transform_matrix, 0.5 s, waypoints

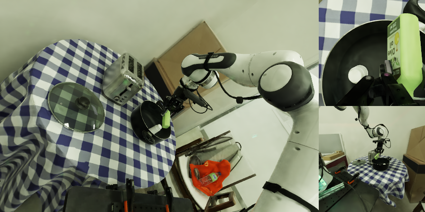R 553 -121 184, -42 -3 -91, -1 100 -3, 35. Camera 18 512 612, 62 -64 -46, -15 -67 73
matrix: -0.906 -0.008 -0.422 0.553 0.006 0.999 -0.033 -0.121 0.422 -0.032 -0.906 0.184; gripper: 0.035

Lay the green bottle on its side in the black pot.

matrix: -0.867 -0.045 -0.496 0.561 -0.038 0.999 -0.024 -0.118 0.497 -0.002 -0.868 0.043; gripper: 0.000
